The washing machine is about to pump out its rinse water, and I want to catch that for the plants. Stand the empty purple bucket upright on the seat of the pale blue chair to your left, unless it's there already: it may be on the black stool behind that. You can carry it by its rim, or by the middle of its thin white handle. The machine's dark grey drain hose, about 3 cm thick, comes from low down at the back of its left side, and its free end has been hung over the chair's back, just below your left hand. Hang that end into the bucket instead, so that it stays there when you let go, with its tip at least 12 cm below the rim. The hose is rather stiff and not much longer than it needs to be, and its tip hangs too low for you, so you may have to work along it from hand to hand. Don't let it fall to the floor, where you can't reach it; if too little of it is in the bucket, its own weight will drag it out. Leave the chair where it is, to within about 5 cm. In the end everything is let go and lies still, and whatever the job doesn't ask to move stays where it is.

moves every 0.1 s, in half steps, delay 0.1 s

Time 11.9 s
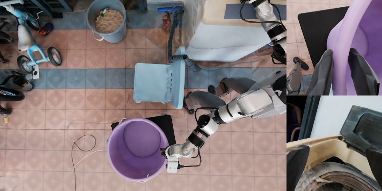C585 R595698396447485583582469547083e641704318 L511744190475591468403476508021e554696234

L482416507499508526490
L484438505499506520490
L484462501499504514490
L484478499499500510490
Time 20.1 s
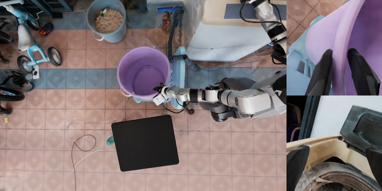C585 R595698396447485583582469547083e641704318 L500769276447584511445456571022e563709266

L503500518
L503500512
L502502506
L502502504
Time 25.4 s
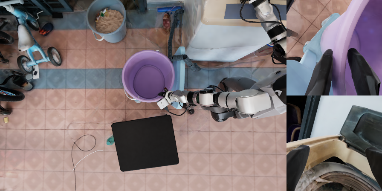C585 R595698396447485583582469547083e641704318 L508782268452587504443465575022e555706262

L496500502
L496500502
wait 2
L498498502500500500533
L498498502500500500533
L496498500500500502527
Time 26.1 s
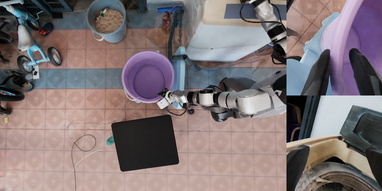C585 R595698396447485583582469547083e641704318 L508783269453588505443465575037e555706262

L492494496500498504507
L492496496
L494496496
L496498496
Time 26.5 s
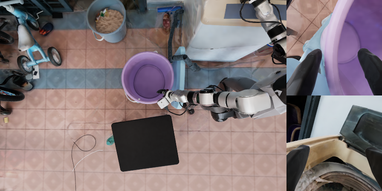C585 R595698396447485583582469547083e641704318 L508783269452588505443465575053e555706262

L496498498
L496498498
L496498498
L496498498
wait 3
L492462494496510506522
L485424491493522514522
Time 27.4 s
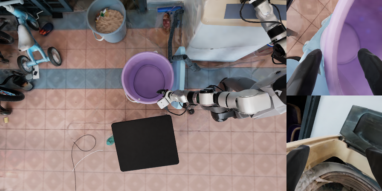C585 R595698396447485583582469547083e641704318 L508782269452588504444465575058e557706262

L474404505489532521516
L463406522487538523506
L480442541487542517500
L493466546485544513500
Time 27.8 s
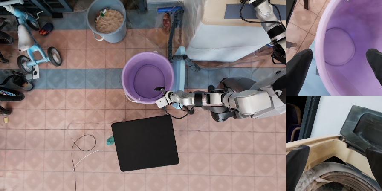C585 R595698396447485583582469547083e641704318 L505769269445583508461465585079e569712262

L495474554485544511500
L497474558483544511500
L497472554483542513500
L497470554483542515500
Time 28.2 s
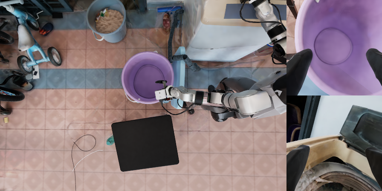C585 R595698396447485583582469547083e641704318 L504765278442580516486471595080e570712262

L511470561485542513500
L524466569487542513500
L525476551491530511500
L531478552492528508500
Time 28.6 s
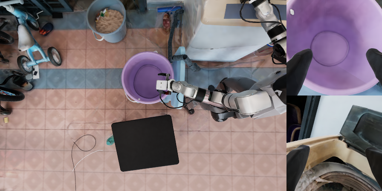C585 R595698396447485583582469547083e641704318 L505759288440577523511479597080e571713262

L539476560492528508500
L539474560493528510500
L541474562491528511500
L544470564491530511500
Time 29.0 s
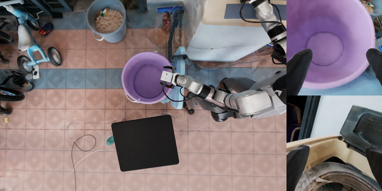C585 R595698396447485583582469547083e641704318 L511755297440575529528485595080e574713262

L543472562493528510500
L547474561493526510500
L553476559493526510500
L553478555494522508500
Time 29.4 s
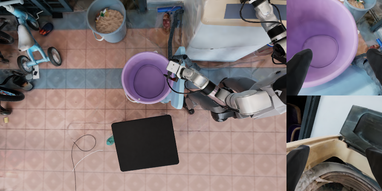C585 R595698396447485583582469547083e641704318 L518751307441573535543492590080e576714264

Re500500500 L534484536496514506500e510500503
Re500500500 L517494517498506502500e500500498
L533494522500508502500
Re500500500 L533496520502506500500e512502497
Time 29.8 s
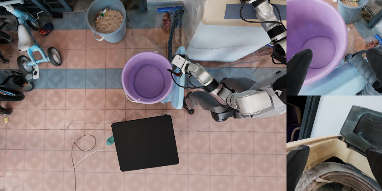C585 R595698396447485583582469547083e641704318 L523749312441572537550496586080e578714264

Re500500500 L523494515e506502496
Re500500500 L509494510e496500494
L531492520500506502500
Re500500500 L531494520502506502500e510500497
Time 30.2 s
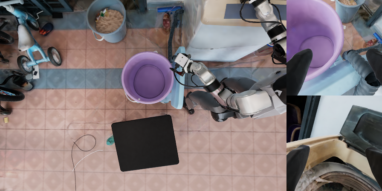C585 R595698396447485583582469547083e641704318 L526749313442572538552497585080e579714263

L541492526500508504500
Re500500500 L527492521e508500498
L521492517
Re500500500 L513496509e498500496
